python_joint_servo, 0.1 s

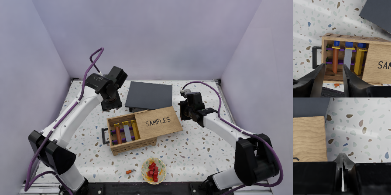R joints 16 86 55 -15 1 4, 371 -199 109, 66 17 -74, 20 -98 -4, 0. L joints -30 98 106 -78 -21 -44, 322 166 249, 46 16 -88, 31 -95 -1, 30. Camera -110 21 871, 62 -2 -78, -2 -100 2
right.servo_j([0.278, 1.509, 0.955, -0.266, 0.024, 0.073])
right.gripper.move(0.000)
left.servo_j([-0.529, 1.702, 1.850, -1.366, -0.374, -0.763])
left.gripper.move(0.030)

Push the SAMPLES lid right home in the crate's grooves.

right.servo_j([0.357, 1.518, 0.960, -0.266, 0.086, 0.139])
